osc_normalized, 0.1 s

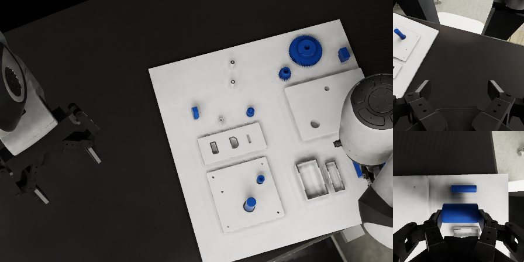R 284 -330 69, -3 -21 -98, -99 17 -1, 55. L 421 119 189, -46 -12 -88, -26 97 0, 85. Camera 168 33 1017, 28 -13 -95, -42 -91 0

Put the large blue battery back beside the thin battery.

[-0.006, -0.001, -0.017, 0.000, 0.000, 0.000, 0.65, 0.000, 0.000, 0.000, 0.000, 0.000, 0.000, -1.00]
